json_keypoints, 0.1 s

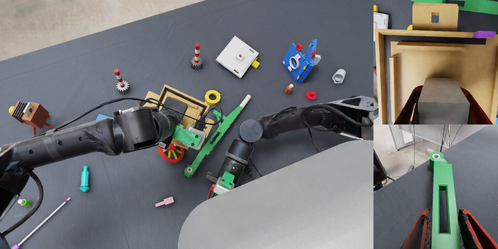R 219 -23 40, -58 72 -38, 78 63 1, 24. L 433 -6 189, 34 -41 -85, -50 68 -53, 32. Camera 169 79 783, 37 -16 -91, -40 -92 0
{"right": {"points": [287.7, -109.4, 86.5, 201.6, -36.4, 40.2, 235.8, -9.1, 40.6]}, "left": {"points": [392.7, 42.8, 290.9, 420.1, 11.4, 175.4, 446.2, -24.1, 202.9]}}

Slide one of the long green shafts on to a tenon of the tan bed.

{"right": {"points": [287.7, -109.4, 86.5, 210.8, -29.0, 40.3, 226.4, -16.5, 40.5]}, "left": {"points": [392.7, 42.8, 290.9, 428.2, 0.5, 183.9, 438.2, -13.2, 194.5]}}
